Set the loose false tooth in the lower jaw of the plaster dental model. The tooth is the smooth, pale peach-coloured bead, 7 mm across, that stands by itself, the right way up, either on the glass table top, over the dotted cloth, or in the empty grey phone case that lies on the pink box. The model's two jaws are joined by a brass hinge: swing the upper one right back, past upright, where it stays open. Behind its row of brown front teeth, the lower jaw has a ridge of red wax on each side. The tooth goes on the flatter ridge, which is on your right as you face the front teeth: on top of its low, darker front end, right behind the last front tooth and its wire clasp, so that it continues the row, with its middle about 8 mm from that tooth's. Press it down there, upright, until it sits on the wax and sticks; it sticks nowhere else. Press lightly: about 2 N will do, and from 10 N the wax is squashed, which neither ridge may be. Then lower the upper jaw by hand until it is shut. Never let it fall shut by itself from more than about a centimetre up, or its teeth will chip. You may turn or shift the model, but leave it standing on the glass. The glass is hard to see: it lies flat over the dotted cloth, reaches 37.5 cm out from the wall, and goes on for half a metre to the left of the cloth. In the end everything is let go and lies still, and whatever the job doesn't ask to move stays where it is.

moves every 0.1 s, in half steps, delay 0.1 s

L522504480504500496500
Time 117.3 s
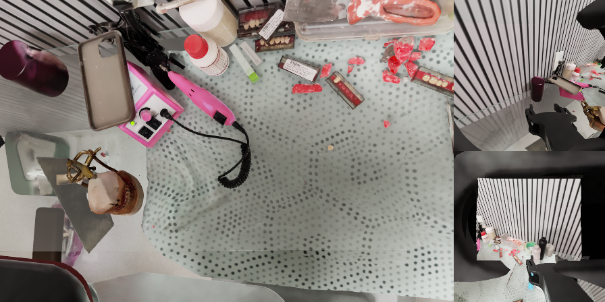C571 R558625271472558577594499535066e543603184 L348656275532560574592501460066e371613197

L544508459507500491500
L554512444507498489500
L534508464505498493500
L534508464505498493500
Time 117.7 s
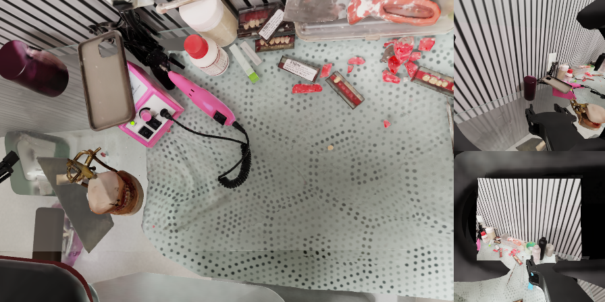C571 R558625271472558577594499535066e543603184 L355657268534555576591499460066e377614194

L544508457507498491500
L555512446507498487500
L537506466505498491500e529494467
L534506464505498491500e529490465
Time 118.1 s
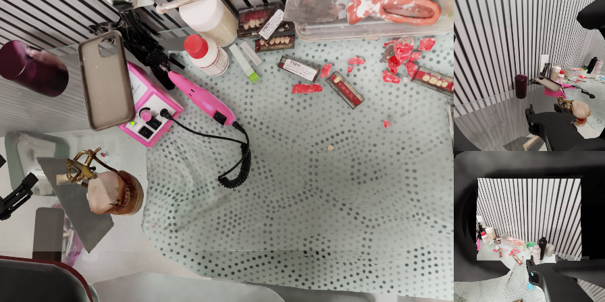C571 R558625271472558577594499535066e543603184 L364659260537549579591495460066e385614189

L541508453507496493500
L553512446507496489500
L537508466505498491500
L535506466505498491500
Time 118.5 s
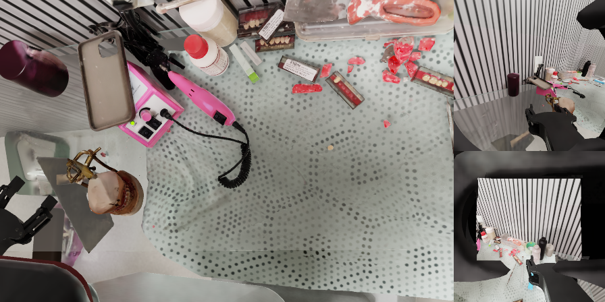C571 R558625271472558577594499535066e543603184 L371661252538544582592493461066e390613184

L546506457507500491500e519484466
L553510450507500489500e520480462
L528508463503496494500
L523506471503498494500
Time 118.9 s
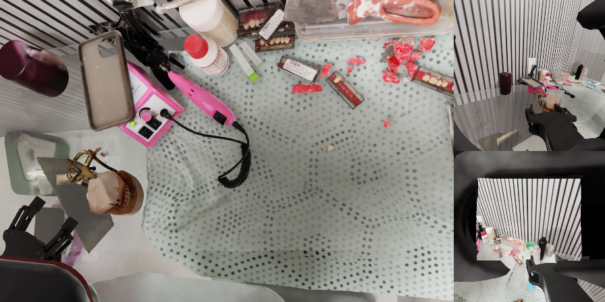C571 R558625271472558577594499535066e543603184 L380662243540537584591490461066e393610179

L528504475505500493500
L527504473503500494500e503484476
L522504478e503482474
L510504479500496498500
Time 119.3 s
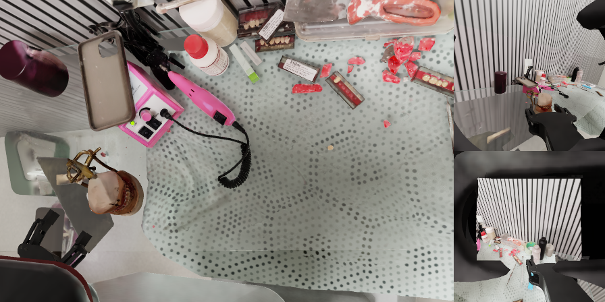C571 R558625271472558577594499535066e543603184 L386663239542533585591488460066e394609176

L508502485
L511500489502500498500
L511502491e492490485
L509502491502500498500e492486483
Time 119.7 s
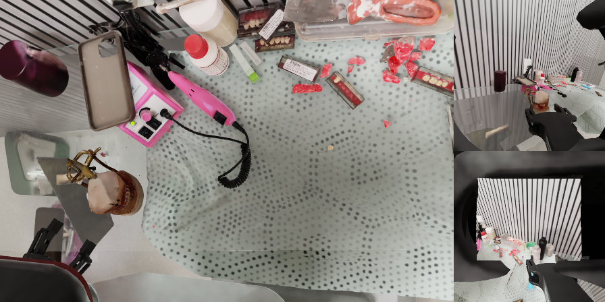C571 R558625271472558577594499535066e543603184 L388663237542531585591487460066e394607174

L501502490
L505502491500498498500
L507502493
L506500495
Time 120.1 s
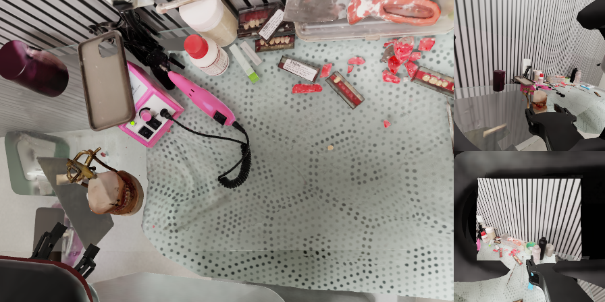C571 R558625271472558577594499535066e543603184 L389664235541531586591487461066e394606172

L504500498e493494493
Le491494493
L496500496
hold
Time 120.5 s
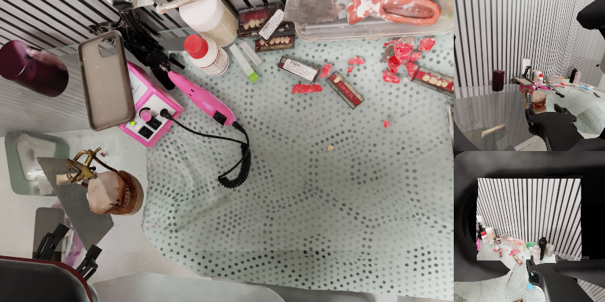C571 R558625271472558577594499535066e543603184 L389664235541531586591486461066e393605171

hold
hold
L512506521506496497500
L525512544512492495500
L532512557515490494500
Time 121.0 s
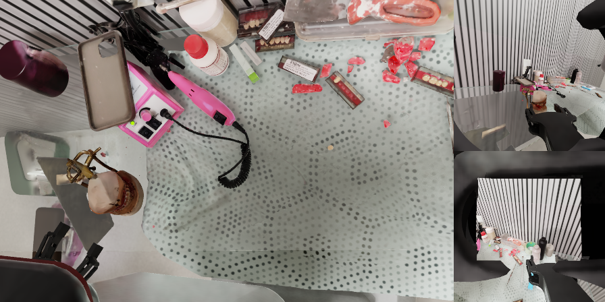C571 R558625271472558577594499535066e543603184 L391665238539528588592486463066e394606173

L527510551514490495500
L520508538508492495500
L513506529504496498500e504500500
L511504525
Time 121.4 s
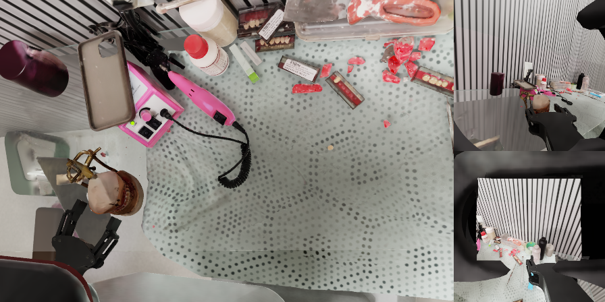C571 R558625271472558577594499535066e543603184 L396667246536521591593486467066e397609176

L503502514
L503502514
L504504516
L506504515
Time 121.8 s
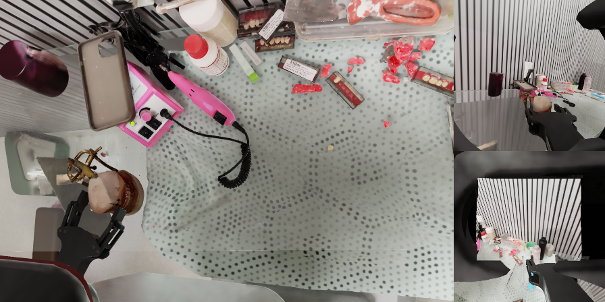C571 R558625271472558577594499535066e543603184 L397668249535521591593486467066e397608176

L503502510
L501500508
L503500510e491494489
L503502512e489492489
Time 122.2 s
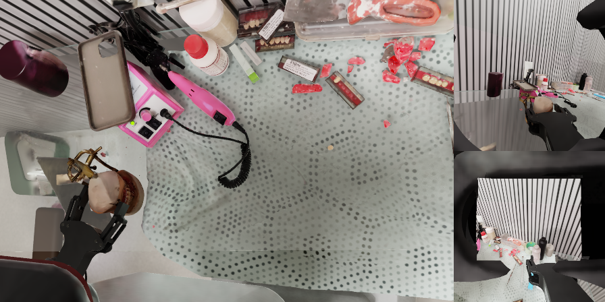C571 R558625271472558577594499535066e543603184 L398668251535520591593486467066e397608176

L499504508
L501502510
L503500508
L502500504500500500495e491496493
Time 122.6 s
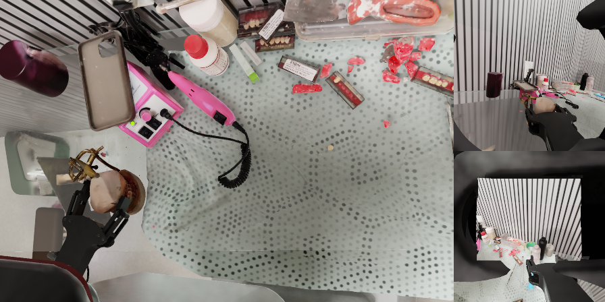C571 R558625271472558577594499535066e543603184 L398668253535521591594486467066e396607174

L502500502500500500495e489494493
L496500498500500500494
L498500500500500500494
L500500500500500500494
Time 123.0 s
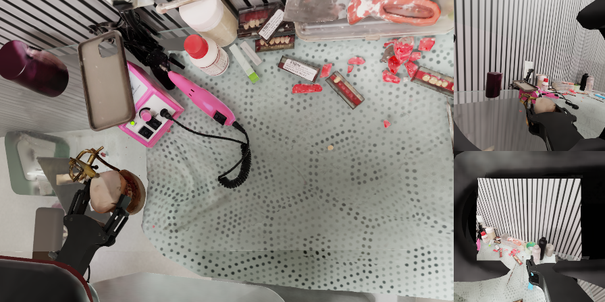C571 R558625271472558577594499535066e543603184 L398668253535521591593486467060e395607173

L500500500500500500494
L500500500500500500495
L500500500500500500507
hold
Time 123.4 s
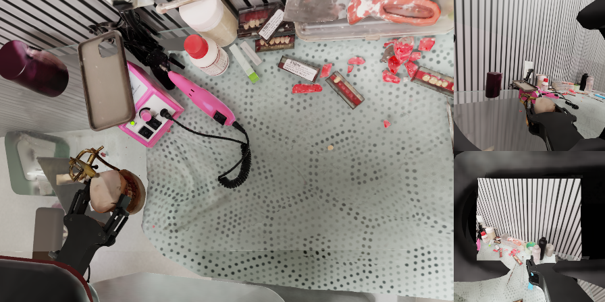C571 R558625271472558577594499535066e543603184 L398668253535521591593486467060e395607173

hold
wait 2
L500496500495500492500
L500490500489498487500
L502486500482498480500
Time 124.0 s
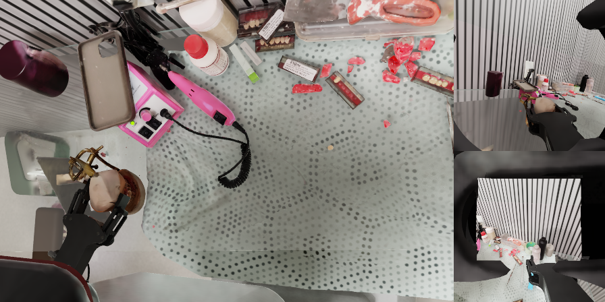C571 R558625271472558577594499535066e543603184 L398667253536522591593480468060e395605171

L502482498477498474500e494464458
L500482498475500474500e479460456
L491482495475498474500
L492482499475498474500
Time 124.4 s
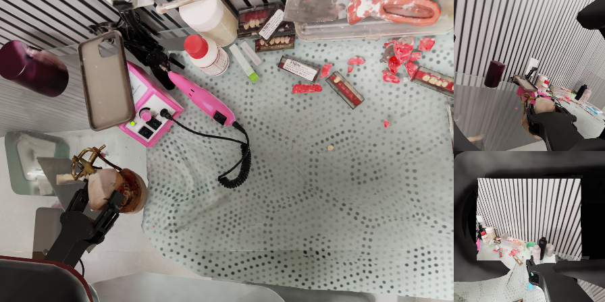C571 R558625271472558577594499535066e543603184 L398664254540530587587456475060e394599165

L498482500475500474500
L496482502477500474500e454468479
L494484503477500474500e446470482
L492484503475500474500
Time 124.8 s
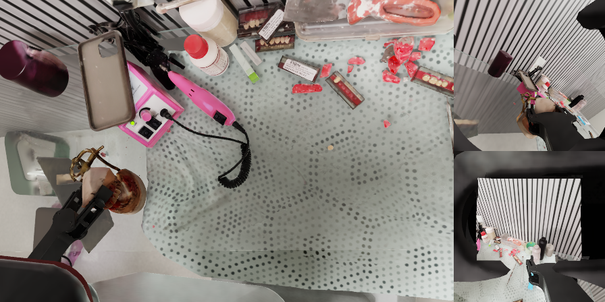C571 R558625271472558577594499535066e543603184 L398660254546537581575436487060e387593161

L493484507477500474500
L493484507477500474500
L495484509477500474500
L493486509477500474500
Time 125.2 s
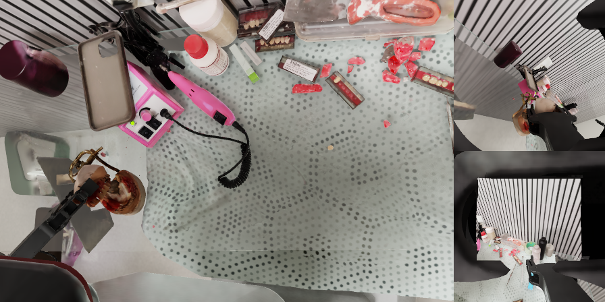C571 R558625271472558577594499535066e543603184 L396658255551540576563422499060e378590161

L493486509477502472500
L491488511477502472500
L491488511477500472500
L491488511477500474500
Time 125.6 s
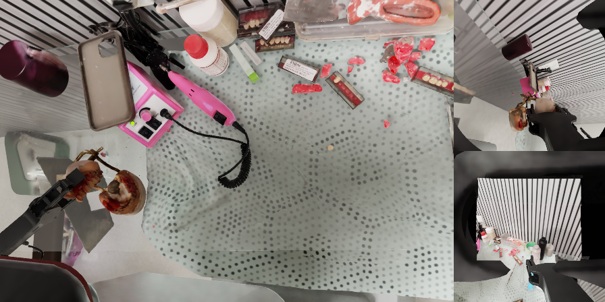C571 R558625271472558577594499535066e543603184 L394655257560542568543411517060e365587165

L491488511477500472500
L489490511477500472500
L489490513477502472500
L489492513479502472500
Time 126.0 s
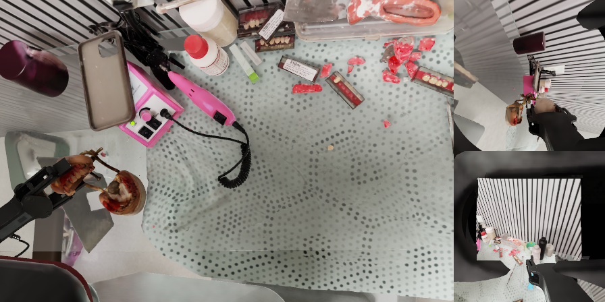C571 R558625271472558577594499535066e543603184 L392654259568540562524409534060e356587172

L489492513479500472500
L492494515479500474500
L493496513482500478500
L495496511486500481500
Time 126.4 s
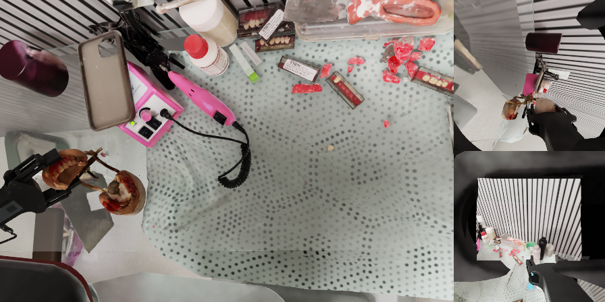C571 R558625271472558577594499535066e543603184 L389653261574536556507412548060e349588180

L495496509488500483500
L495498509488500483500
L497498508491500487500
L499498508491500489500
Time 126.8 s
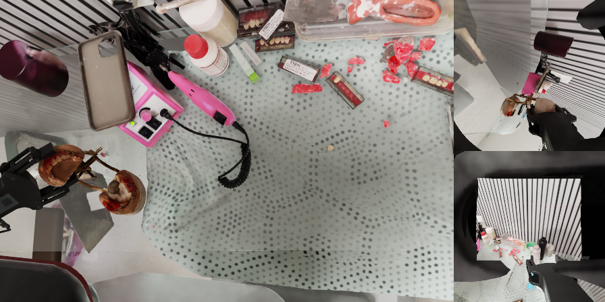C571 R558625271472558577594499535066e543603184 L388653262577533554498416555060e347590186

L497498506491500489500
L498498504495502494500
hold
hold
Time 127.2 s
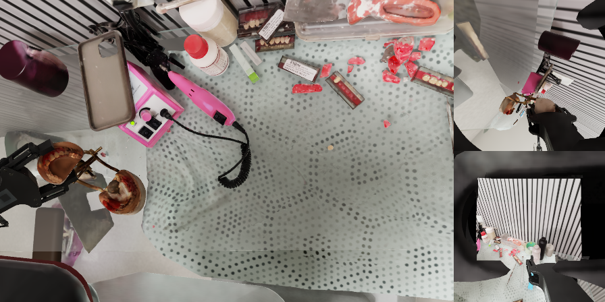C571 R558625271472558577594499535066e543603184 L387654263579532552494419559060e346591190

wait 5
L498500502500500496500
L498502502497500494500
L502500502498500496514
L502500500498500498506
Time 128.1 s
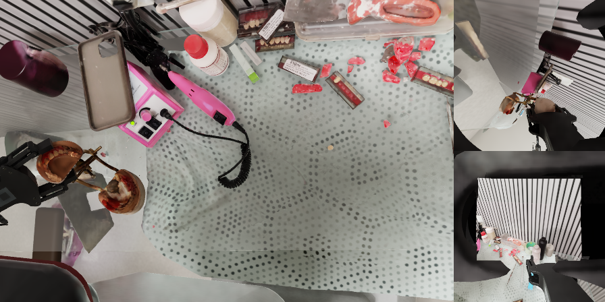C571 R558625271472558577594499535066e543603184 L387653264580531552492420560060e345591191

L500500500500500500505
L498504498
L498504498
hold
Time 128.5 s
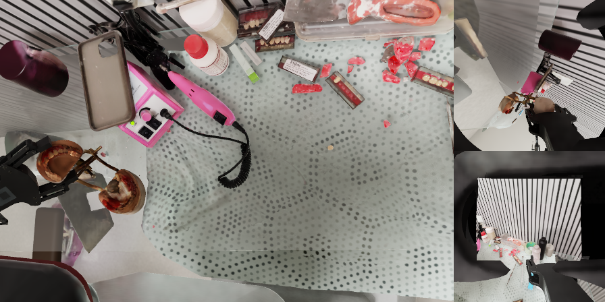C571 R558625271472558577594499535066e543603184 L387653264580530552492420560065e345591191

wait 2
L485496490
L470488479
L454480467
L447476459
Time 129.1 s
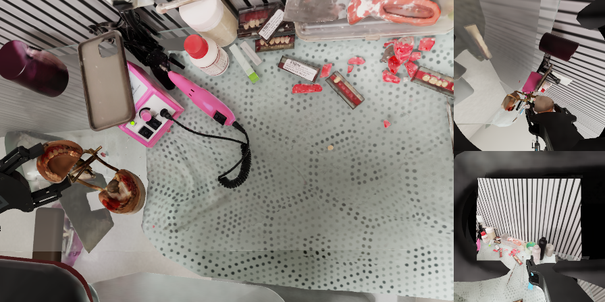C571 R558625271472558577594499535066e543603184 L384652260580530551492420560065e345590191

L463484470
L508476479497506510495
L544466477494516519495
L551468473493518525494
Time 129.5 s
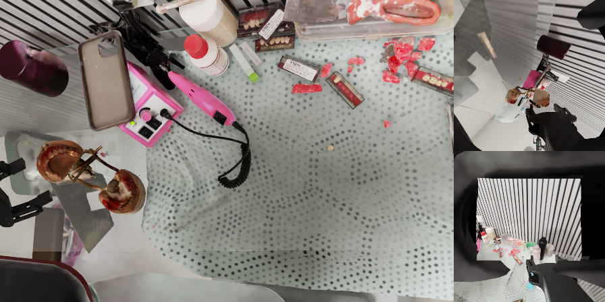C571 R558625271472558577594499535066e543603184 L384646254581536546500421561062e343582186

L552478477493516525494
L548480483494514523494
L553490490494516523494
L560500498493516525494
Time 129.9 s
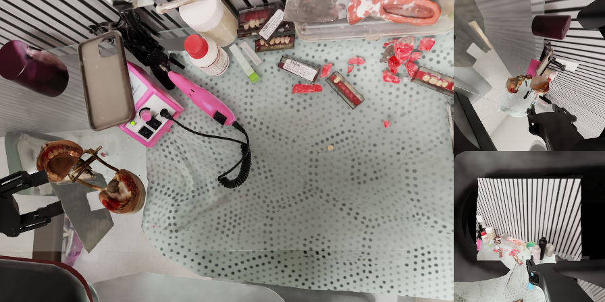C571 R558625271472558577594499535066e543603184 L394642251579549536517425564055e341570180

L556502500494514521495e485472514
L553512509496514521494e481490532
L556524518498516522495
L563524524500518522500
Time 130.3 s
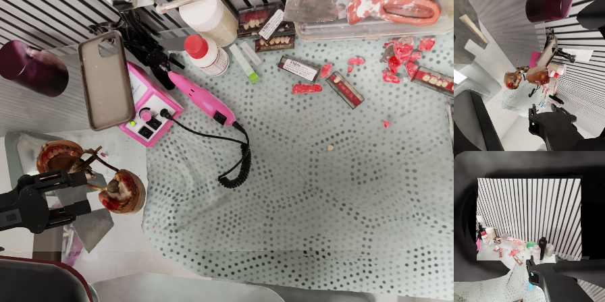C571 R558625271472558577594499535066e543603184 L407644252574562526533433566048e337565185

L538514518501512514500
L538514520501512514500
L552524519496512519500
L565518529504520520500
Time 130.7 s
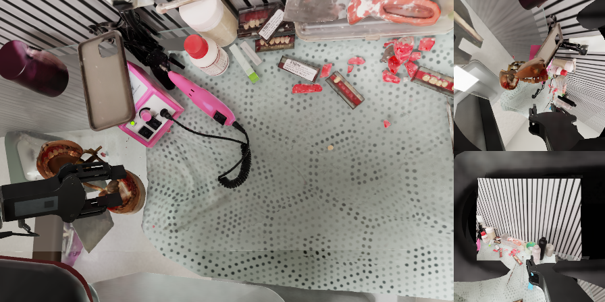C571 R558625271472558577594499535066e543603184 L418650254567572516546442567046e332565203

L541510526507516513500
L545510523505516514495
L558522516496514517495
L573520525502520518494
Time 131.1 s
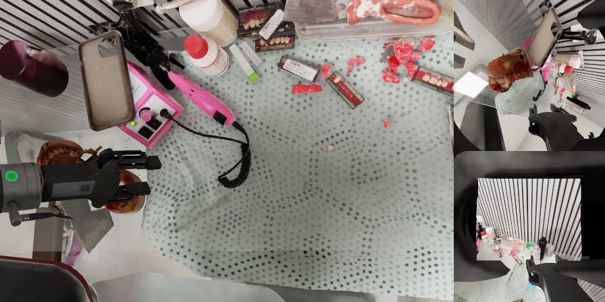C571 R558625271472558577594499535066e543603184 L426653258560579511557448563044e333569221

L552512517501514512500
L552512515501514512494
L558522514496512517495e576554593
L574520518498516518500e599552602
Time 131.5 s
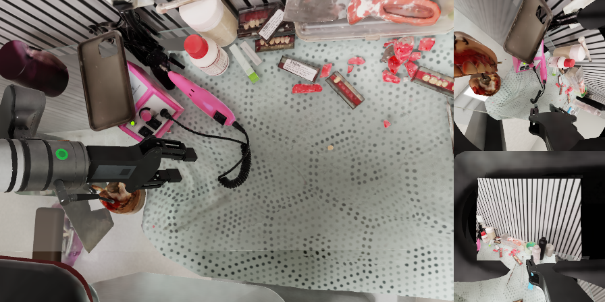C571 R558625271472558577594499535066e543603184 L437658262550587504569457558036e345580242

L553510511499512510500
L555510504501510512500
L559520504500506522500
L579516508502512522500
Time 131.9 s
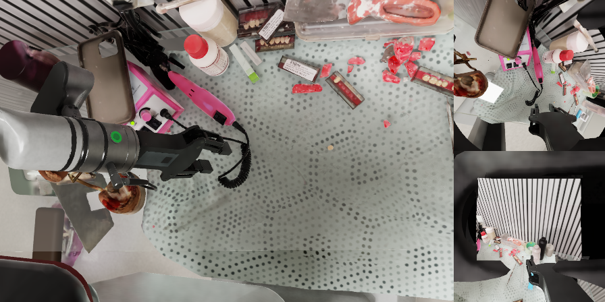C571 R558625271472558577594499535066e543603184 L446662265541591501576466555035e359586255

L552508501501510514500
L550510497501508514495
L557518502500508522495e617506526
L579516502502510522494e641500522
